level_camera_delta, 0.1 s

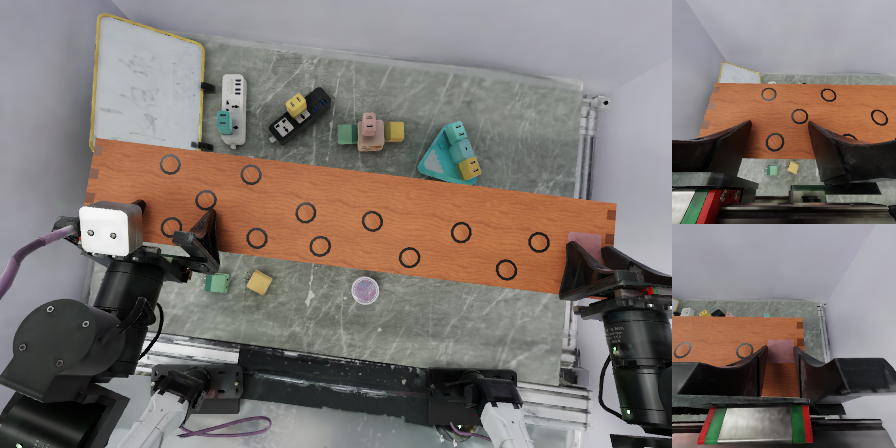R 335 464 -1, 9 35 93, 100 0 -9, 44. L -207 466 49, 11 35 93, 99 0 -11, 91. Camera 853, 1 100 7, 100 -1 0

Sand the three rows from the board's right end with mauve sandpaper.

R476536488485496505485 L497528491490500504501
